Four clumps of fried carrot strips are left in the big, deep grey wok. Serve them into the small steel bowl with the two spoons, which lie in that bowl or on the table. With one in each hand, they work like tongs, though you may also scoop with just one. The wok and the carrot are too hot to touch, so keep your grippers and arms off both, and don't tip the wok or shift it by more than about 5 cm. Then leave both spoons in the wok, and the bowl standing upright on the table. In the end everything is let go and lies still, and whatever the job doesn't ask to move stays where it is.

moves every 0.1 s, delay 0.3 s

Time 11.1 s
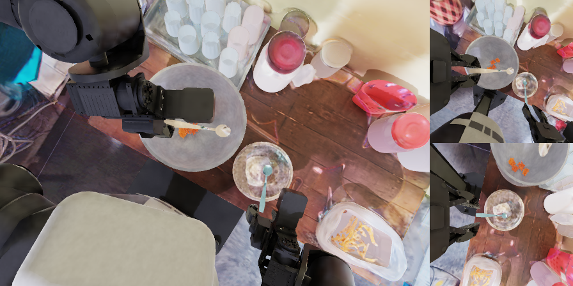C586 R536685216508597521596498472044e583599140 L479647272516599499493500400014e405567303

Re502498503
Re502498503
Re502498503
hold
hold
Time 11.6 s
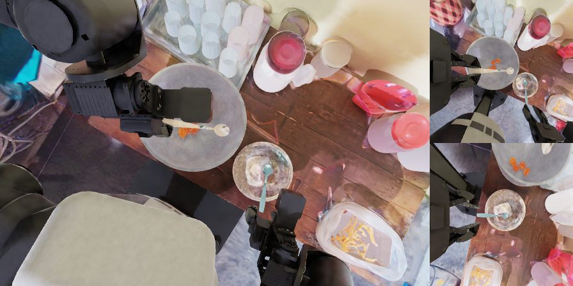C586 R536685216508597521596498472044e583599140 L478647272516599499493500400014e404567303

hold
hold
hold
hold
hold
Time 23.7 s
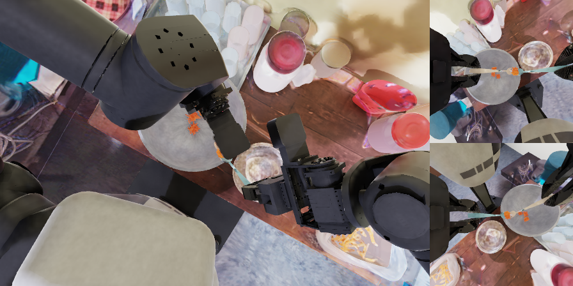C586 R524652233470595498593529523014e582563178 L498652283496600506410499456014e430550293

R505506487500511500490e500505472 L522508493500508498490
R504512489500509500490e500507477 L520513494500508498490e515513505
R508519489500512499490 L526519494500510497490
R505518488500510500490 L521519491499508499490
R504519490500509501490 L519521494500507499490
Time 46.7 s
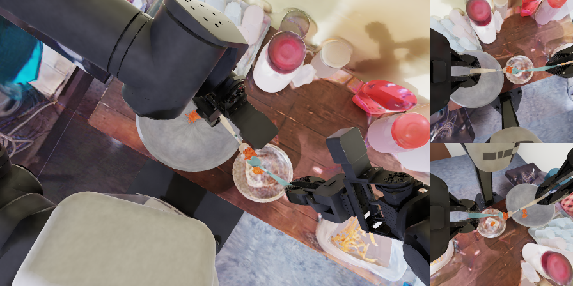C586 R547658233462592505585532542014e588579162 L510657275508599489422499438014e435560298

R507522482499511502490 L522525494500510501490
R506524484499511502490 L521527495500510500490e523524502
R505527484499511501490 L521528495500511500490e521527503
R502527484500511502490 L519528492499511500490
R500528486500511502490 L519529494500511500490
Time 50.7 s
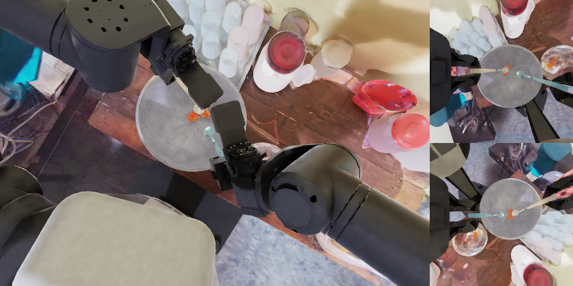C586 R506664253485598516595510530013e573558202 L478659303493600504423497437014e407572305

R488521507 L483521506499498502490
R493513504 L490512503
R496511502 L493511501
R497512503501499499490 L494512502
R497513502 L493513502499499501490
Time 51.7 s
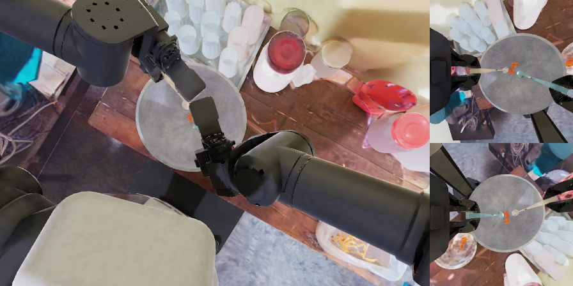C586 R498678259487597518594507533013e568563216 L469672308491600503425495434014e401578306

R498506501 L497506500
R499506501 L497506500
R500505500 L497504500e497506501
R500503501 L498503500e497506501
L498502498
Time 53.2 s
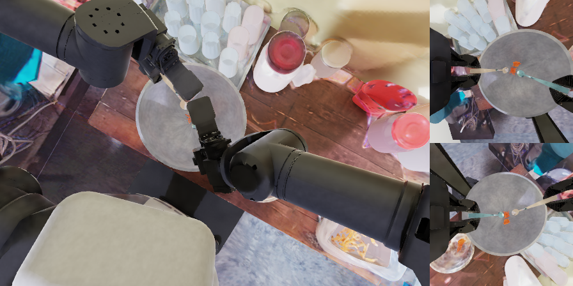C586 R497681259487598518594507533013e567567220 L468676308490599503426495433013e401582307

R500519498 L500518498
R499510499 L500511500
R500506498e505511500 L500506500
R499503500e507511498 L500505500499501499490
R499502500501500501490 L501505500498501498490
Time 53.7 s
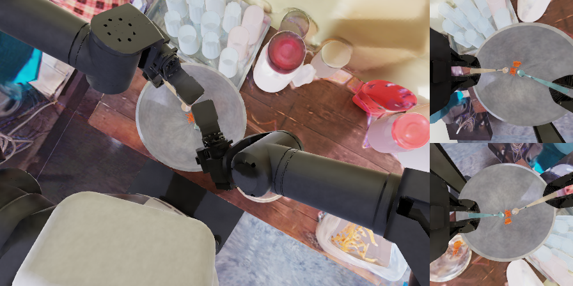C586 R498690259486598517594507532013e568572222 L467684308490599504428495431013e402586308

R499502500502500502490 L501506498495500497490
R499503499503501502490 L502508497493500496490
R499504498502500502490 L501508497492499496490
R499503497502500502490 L501508496492499496490
R499500500 L502505495494500497490
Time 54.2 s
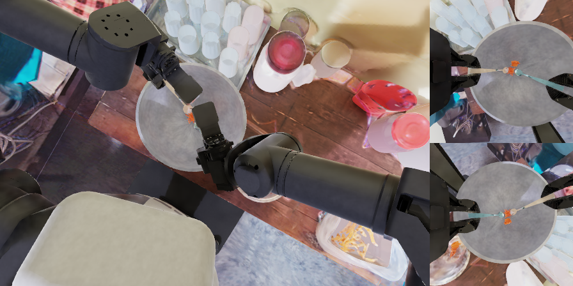C586 R498692260485597521594508532013e570576221 L468687307495600498426494432014e399588307

R498498501 L502503493496500498490
R499492501 L501496492
R499486501 L501490493
R500476501 L502479495
R502470501 L504471497
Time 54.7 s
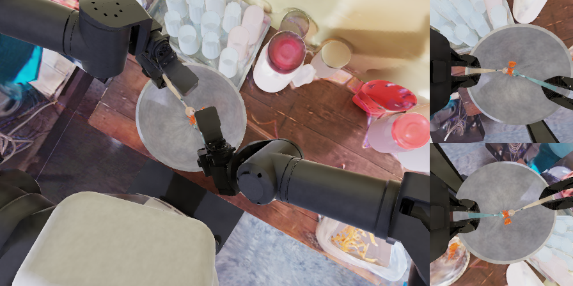C586 R498692259484596522594509532013e572576219 L468688306499600490428493432013e395589306

R502479501 L504481500e498498499
R500492501 L503493501e499503500
R499499498
hold
hold
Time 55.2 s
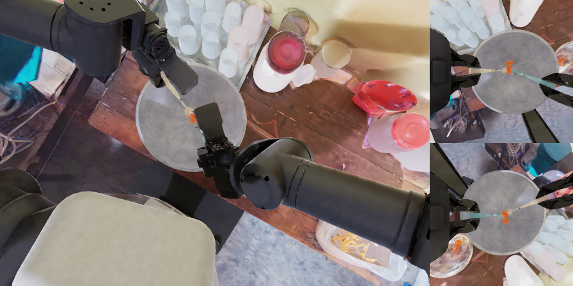C586 R498683260484596523594508532013e572571216 L469679305499599489427492432013e393587305

hold
hold
hold
hold
R504494497 L504495497
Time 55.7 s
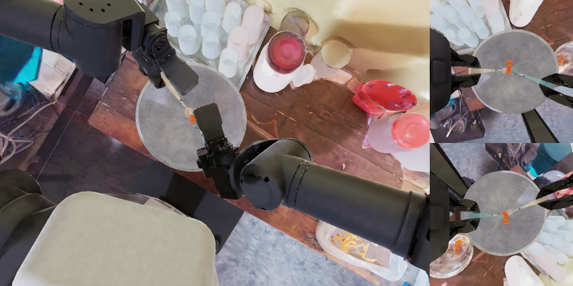C586 R498683259484596522594509532013e573570214 L469679305499599489427492432013e394587306

R508489494 L508490493
R514482490 L515482489
R517477487 L520476486
R523470483 L526469483
R526466480 L529465480
R528464480 L532463478
R528465480 L533464478
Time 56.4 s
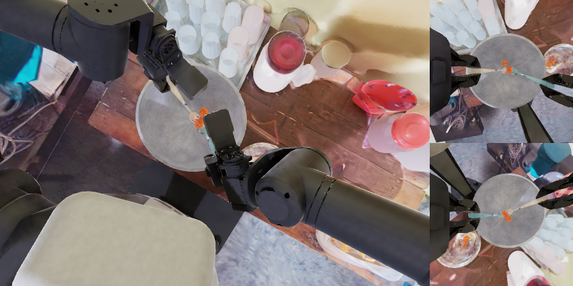C586 R506674252483596521594509533013e577566202 L476670298498599488428491431013e402584307

R527468480501502500490 L533467479501502500490
R526470480 L532469479500503500490
R523476480500503500490 L531475480500504499490e534490497
R522480480500504500490 L531480482500504499490
R516487485500503500490 L523488486500503500490
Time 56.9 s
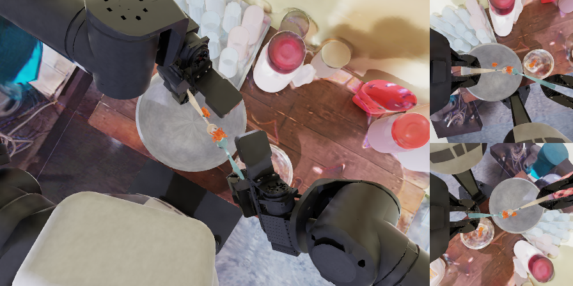C586 R519657240484596521594509532013e582562177 L491654287498599488426490433013e418577307

R514497485500505500490 L524499487499505500490
R516506480500507500490 L528507485499507500490
R511507482499505500490 L522508488499506500490
R508513486499505501490 L519515491499506501490
R510521486499506500490 L521523492499507501490
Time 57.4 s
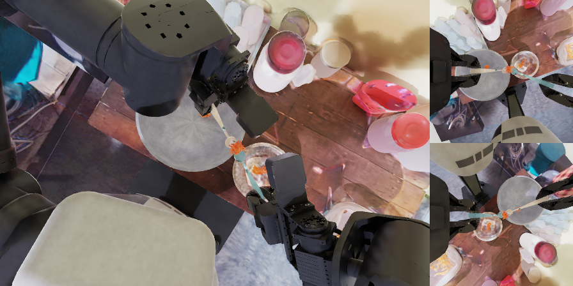C586 R529653231486596522597509524013e584569159 L504650279498599488421490440013e432575306

R508523484499506501490 L518526490499506501490
R507524485499505501490 L518527491499505501490
R508527486499505501490e499531481 L520529491499506501490
R507526486498504501490 L517528491499505501490
R508526486499504500490 L516528491499504501490
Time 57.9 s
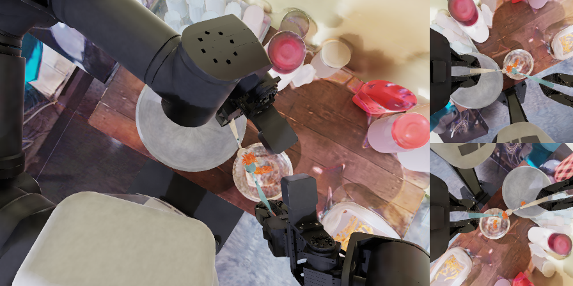C586 R534662224488597523599509514013e585583148 L514659274496599486415489449013e444580304

R510528487499504500490 L519529490499504500490
R506525487499503502490 L516527490500504501490
R509524488499503501490 L515526490500503501490
R512526488499503500490 L517528490500503500490
R510522489499503501490 L514524491
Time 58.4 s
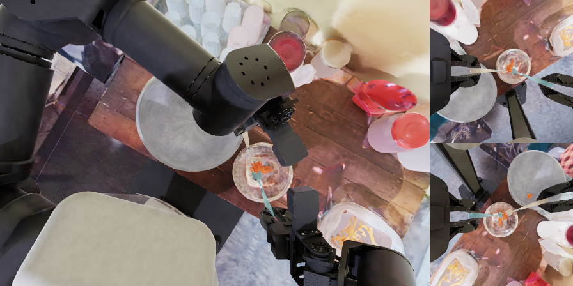C586 R538675218489597523599509508013e582599139 L523673269493599485411487456013e453587301

R507517491 L511518492e512519494
R504506495497501500490 L507508498e507513496
R501497499493501498490 L501502499500500501490
R501491500489500497490e526442539 L501497504502500501490
R502489499487499496490 L501496506503500501490
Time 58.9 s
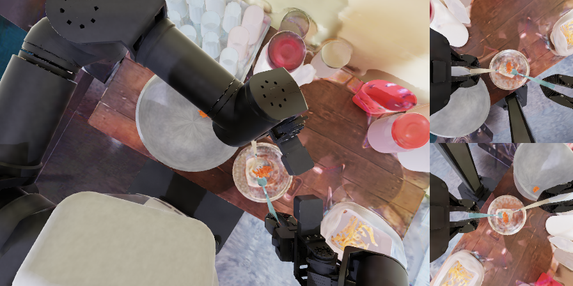C586 R542683213489597521599510505013e579606135 L529682266493599485410487458013e460594298

R500482501492499497490 L498485507
R499475503497499498490e502472514 L496475506
R497467508e499473509 L494465508501499499490e488485506
R496463511501499499490 L491461509e485484507
R490459517501498499490 L485457514501498499490
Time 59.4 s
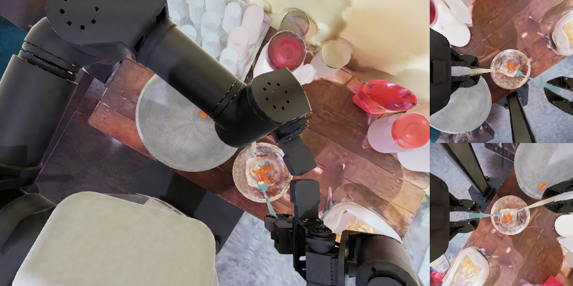C586 R541675214492599507600508504013e586585149 L528677268491599487410486458013e459591298

R487457522501497498490 L480454520502497498490
R483461529502497498490 L474458527502495498490
R480467533502496498490 L469464530502495499490
R480479531502496498490e478450536 L469476528502495499490
R482490528501496499490e478459533 L472486525502496499490e465496509
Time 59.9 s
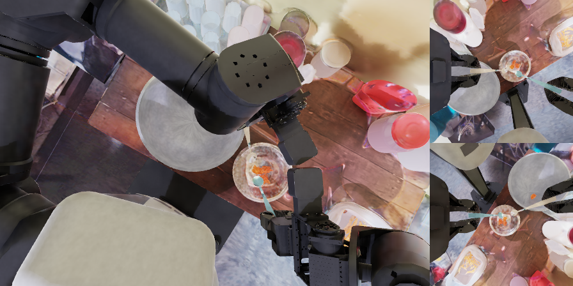C586 R534655222492599507599508507013e583567159 L519656275493599488412488454013e448581302

R485493526501497498490 L472491524502496500490e467499508
R491496517 L484495515501497499490
R489501516500497500490 L483499515502497499490
R484504522500496500490e483483530 L476502519502496499490
R482505528501496499490e478481535 L471503525502494499490
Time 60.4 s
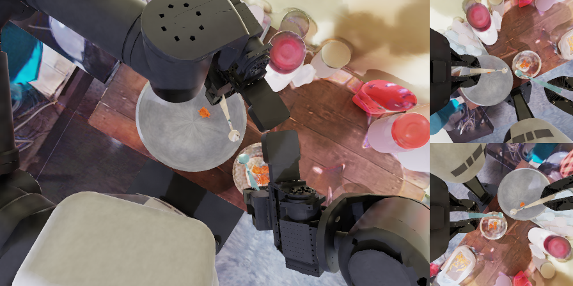C586 R525648235493599509599506513013e574549175 L505649287494599491416490447013e431577306

R491504516 L483502516501496500490
R491508517501498500490 L483506514502497500490
R486513522501496500490 L477510518502496500490
R483515526501495500490e483496536 L471513522502494500490
R489510515e486495521 L483508514501496500490
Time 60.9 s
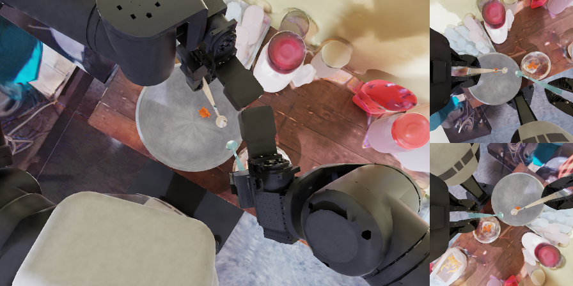C586 R518650245492599510598506518013e568544187 L495650295496600493419493441013e419578308

R492513515501497499490 L484512512502496500490
R490521520501496500490 L480518515503495499490
R486525522500495500490 L474523517502494500490
R491516513 L483515510501497500490
R492519511501497500490 L486519507501496500490
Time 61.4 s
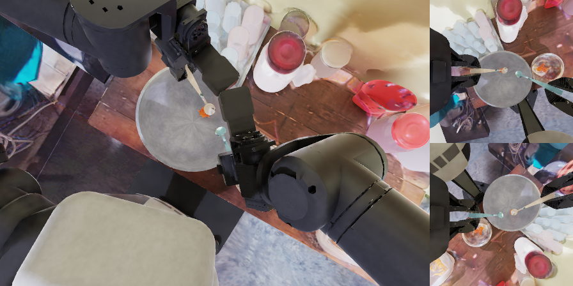C586 R511657255491599511597505525013e563544200 L484656304498600496425496434013e409580308

R494525514502497500490 L487524508502496500490
R493527512500497500490 L484526506501496501490
R495522510500497500490 L487521505501496500490e490516500
R497512506e504514510 L493512502e494511500
R499511503e508515506 L497510498
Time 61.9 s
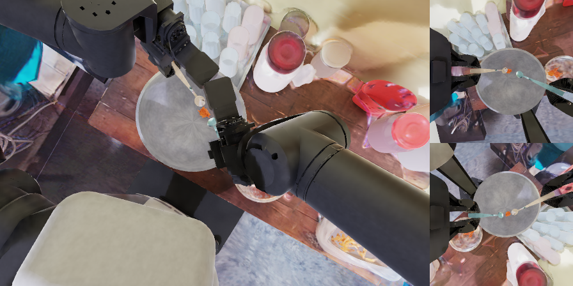C586 R507668262491599512595505531013e561550211 L477666309498600499430498429013e402585307

R499512503500499501490 L499510500500499500490
R499513503 L498512500
R500511503 L498511500501499500490
R500509502500499500490 L498509500
R500507502 L498507499
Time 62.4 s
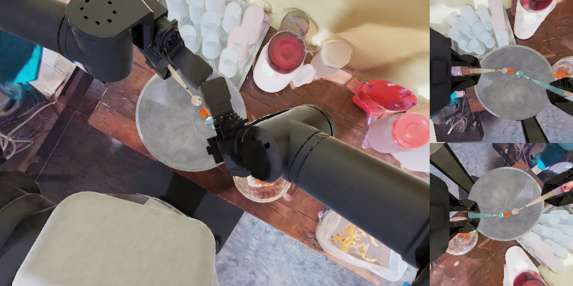C586 R506674263490599512594505533013e562556216 L474672309498600499432498427013e400590307

R500507502e507512503 L499506500500499500490
R500507502e508513502 L499506500
R499506501501499501490 L499506500
R500505502 L499505500
R499503501 L500503500
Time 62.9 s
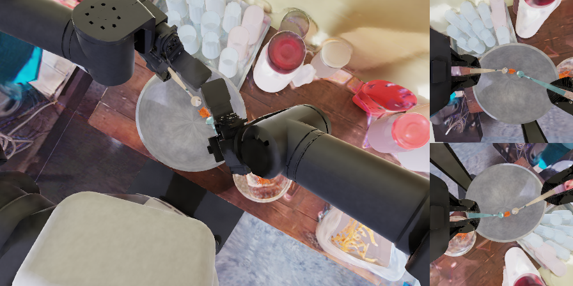C586 R507678264490599512594505534013e564559218 L474675309498600500433499425013e399592308

R499502500
hold
hold
hold
hold
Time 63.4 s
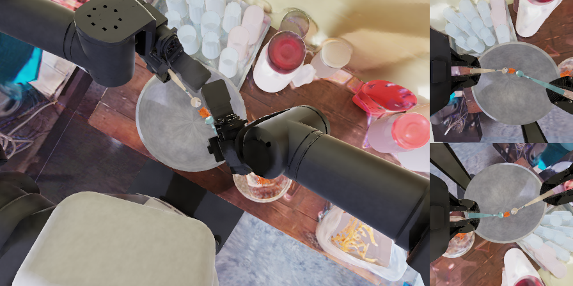C586 R506679264490599513594505535013e565562219 L474677309498600500433499425013e400593308

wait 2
R499514499501501498490 L499512500500497501490
R497527497502501496490 L498523500500495502490
R495527493 L499523497
R498519495 L501517498
R501511499e506517503 L501509500
R501506500e507515501 L501505500
R499503502 L501503500499501499490
R499502503 L502503499
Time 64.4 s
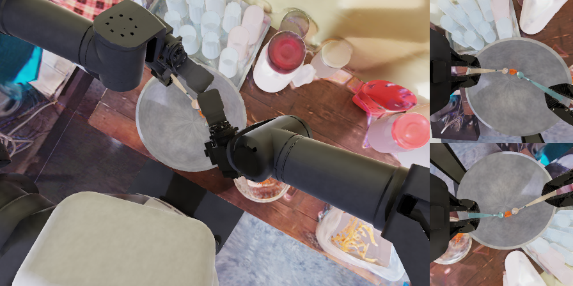C586 R506689263494599515594501535013e564567223 L473685309496600500437497422013e402597308

R499502503502500501490 L501504498497500498490
R499503503504500502490e511512494 L503504497496500496490
R499503502503501503490e513514493 L502504497495499496490
R497503502502501503490 L503503497495499496490
R498501503502500502490 L503501498497500497490
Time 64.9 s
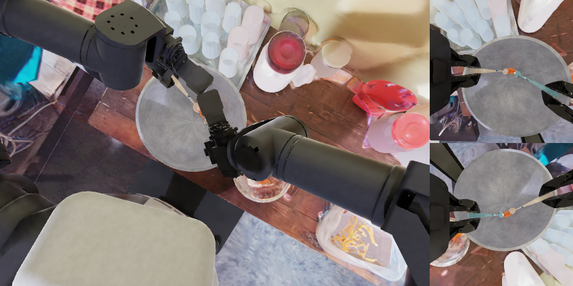C586 R505690265492598518594501535013e567572222 L474688308499600496436497423013e401598308

R498499501502500502490 L502499498
R499493501 L502493498
R500488500 L501488499
R502477500 L502477500
R502470499 L503470499
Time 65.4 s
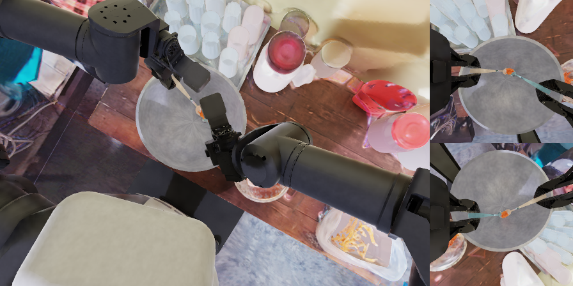C586 R504691265489597520594503534013e570574220 L475688307503600491436495423013e398599307

R502479501 L503479500
R501492502 L502492500
hold
hold
hold
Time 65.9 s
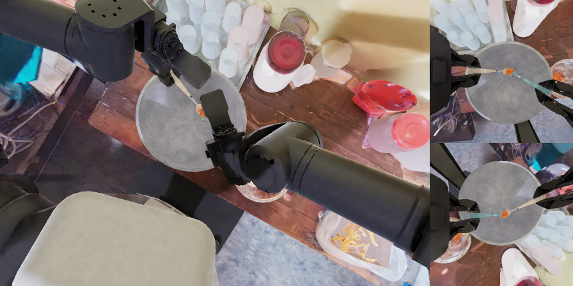C586 R505682265489597521594503534013e571569216 L475680307503600492436496423013e398596307

R504494496 L504493496
R507489492 L507488493
R512480488500501499490 L515480488
R515475484 L518475484
R520467480501502500490 L525467479501503500490
R522463476501503500490 L529462477501503500490
R523461476501504500490 L533461476501505499490
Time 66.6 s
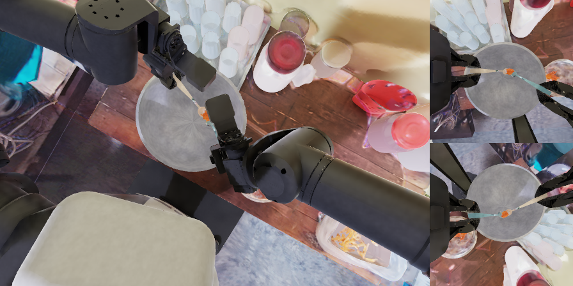C586 R509675259490597520594503534013e574565207 L479673302503600491437495423013e404593308

R524462475501505500490 L533462477500505498490
R525465474501507500490 L535465478500507499490
R524468473500508501490 L538467479501509499490
R520481475500510501490 L538481482500511499490
R517494479501512501490 L537494485500513499490
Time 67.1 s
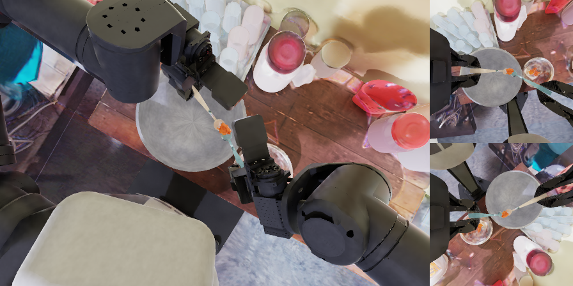C586 R521657245491597520597504526013e580560183 L494655290502600491431494428013e420586309

R511500482500509501490 L527501490500510500490
R509510485500508501490e503512476 L522511491500508500490
R510519485499509501490e504517477 L523521492499509500490
R510522483499509501490 L522525491499509501490e521507496
R508524485500507501490 L520527491499507501490e520509496
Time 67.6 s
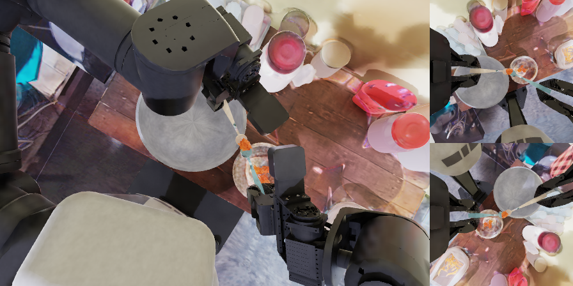C586 R529654235493597522599505510013e583566163 L510651283502600491419496442013e435582307

R508527485500506502490 L520528490500507500490
R507527486499506502490 L518529490500506500490
R507528485499505501490e501531481 L516529489499505501490
R508530485499505501490 L517531488499505501490
R506526486499504502490 L514527489500504500490
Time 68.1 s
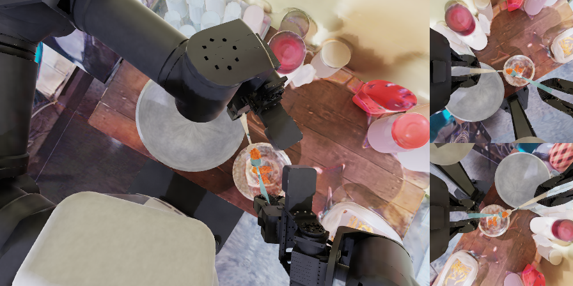C586 R534666227494597522600507497013e585579152 L521664278501599490412496453013e445587305

R507525486499503501490 L513526489500503500490
R510527487499503501490 L515528488500503500490
R508524488499503501490 L512526488
R506519490 L509520490500502501490
R503509492499501500490 L505508496502501501490e509509495
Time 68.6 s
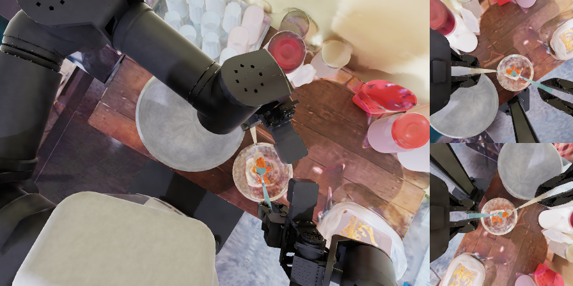C586 R539679221495597522599507491013e584594142 L529678273500599490409496459013e453594302

R502501494498501500490 L501499499505501501490e508503495
R502496494497501500490 L500491498507500501490
R503494492496501500490 L501488498510500501490
R501487498 L498483502507500501490
R499481505500499499490 L494479504
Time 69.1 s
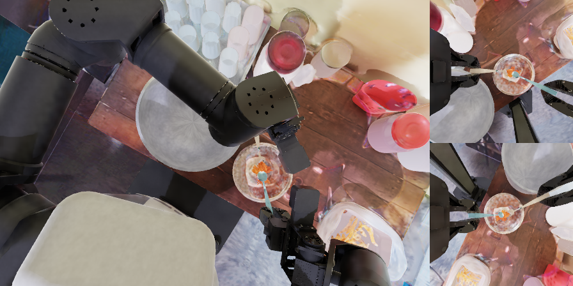C586 R540683217495598520599508489013e582601138 L531681271498600496409497459013e458597299

R498474509501498498490 L492473508500498500490
R496471510500497499490 L491470509
R495466513500496499490 L488465511500497500490
R494463515500496498490 L485462512500496500490
R494467515501496498490 L485465512501496499490
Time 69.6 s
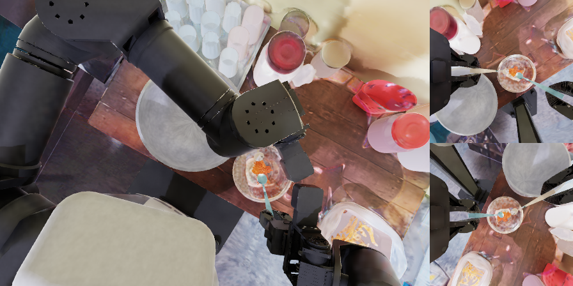C586 R538673217494598517599508491013e584594142 L528670273497600501409497458013e458589299

R495472514501496498490 L485471511501496500490
R498485509 L491484506e490495504
R502495505 L498494503e496502503
hold
hold
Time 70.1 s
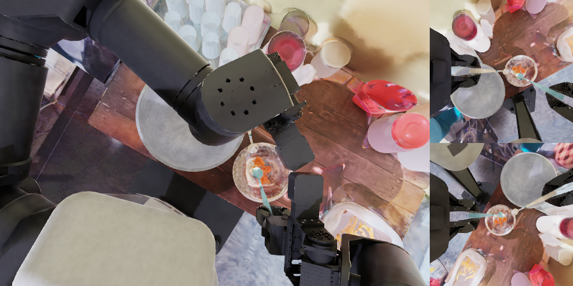C586 R534659223494598516600506498013e585578151 L521655278496600502412497452013e451581301

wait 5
R499496510503499500490 L491493503497501501490
R497491519506497500490 L483486507495502502490
R494491527508496499490 L475484511493502502490
R491492531509495499490 L470485512491503503490
R491494526507495499490 L474488511492502503490
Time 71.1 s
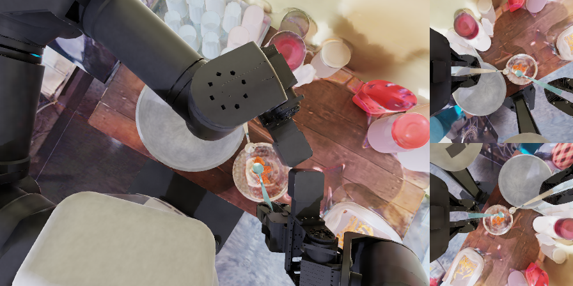C586 R534657227494598520600507500013e585575153 L517653279494600498412494454013e446581303

R486501524506495499490 L476497510493501502490
R482506527507494499490 L474506509492501502490e469501506
R478509526507493499490 L470510510491501503490e467502505
R486506515504496500490 L481506508495500502490
R484510511502496500490 L484512506495499501490
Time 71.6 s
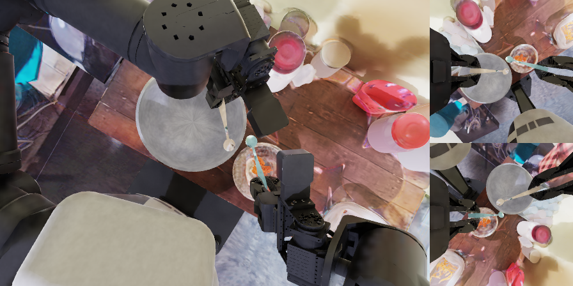C586 R528655243493594534600504509013e584567163 L503650283489598483410482459013e431581307

R479515517503496500490 L481520505494500500490
R474520518503495500490 L476526506493499500490
R483514509501496500490 L485517503496500500490
R483516507500497500490 L487518503497500500490e486504500
R480519514501497500490 L485524503496500499490e482508500
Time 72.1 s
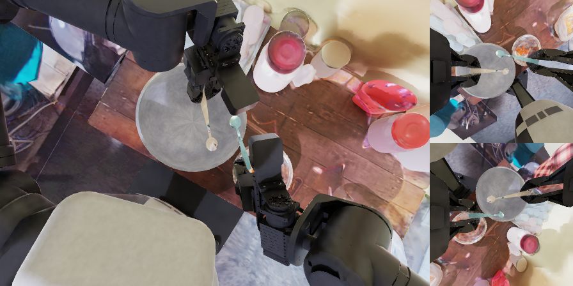C586 R519660254491590542599502516013e583564178 L493657287488595473411477461013e420585309

R476524514500496501490 L479529505495498499490
R484516508 L486520502497498500490
R485517508499498500490 L488520501497499499490
R481521513500498500490 L487525502497499498490
R477526514500497500490 L481531503496497498490
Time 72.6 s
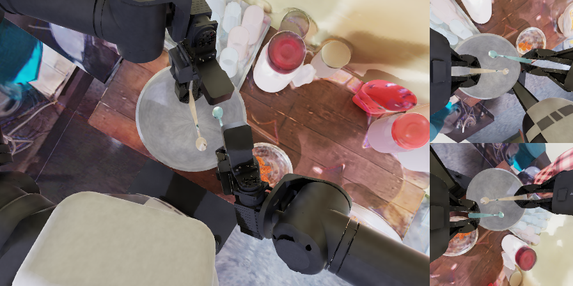C586 R510669260488590542598502522013e580566195 L486667289489594467411476461013e410590309

R485518507 L488520501497499499490
R486518508499499501490 L488519501498499499490
R482523513499498501490 L487523502498498497490
R479528514498498501490 L482529501497497497490
R486518508 L488520500498498498490
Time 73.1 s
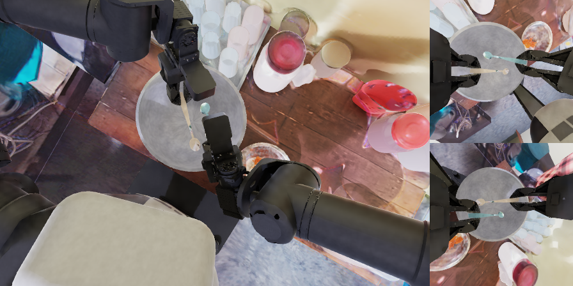C586 R501678266487589543597502525013e576571210 L481678290494593463411478460013e402596308

R487517508498499501490 L488518500498498498490
R484522512498498501490 L487521501498498497490
R485520510 L486520501498498498490e483513493
R490514506 L491514500499499498490e488511494
R497517497499500500505 L496514503499500498505
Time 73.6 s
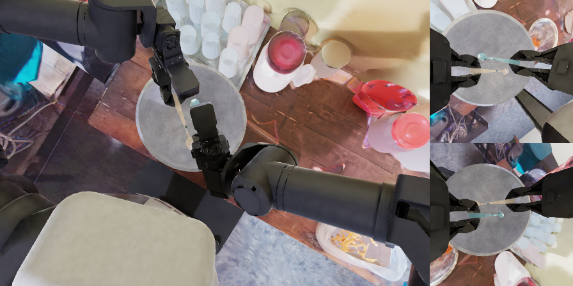C586 R493689272485590540596504528013e570578221 L474689291500592460411482457013e394601306

R503523490e507526498 L497519506
R505526485e510529495 L496520507
R504524486 L496519505
R503514492499500500514 L498512502500500501514
R503506496499500500512 L499505500500500501512
